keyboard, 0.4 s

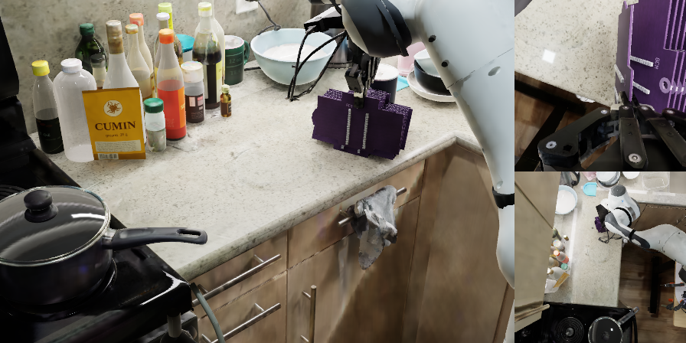R 208 635 1269, -2 100 -6, 49 7 87, 3. Camera 764, 0 54 84, 100 0 0

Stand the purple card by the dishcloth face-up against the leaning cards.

> d4 f7 w6 x3
